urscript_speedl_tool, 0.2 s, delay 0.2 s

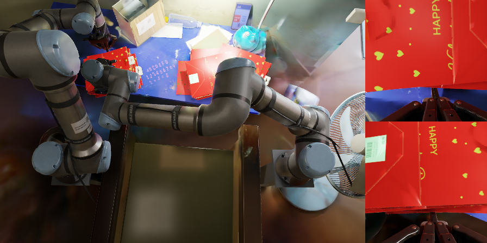R -326 1062 497, -4 98 20, 98 0 21, 0. L -374 1076 724, 4 98 -20, -98 0 -21, 0. Camera 1258, 0 95 31, 100 0 0

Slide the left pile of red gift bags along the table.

speedl(in_tool([-0.017, 0.011, -0.007, 0.00, 0.00, 0.00]), a=5) # right
rq_move(255) # right
speedl(in_tool([-0.016, 0.003, -0.005, 0.00, 0.00, 0.00]), a=5) # left
rq_move(255) # left
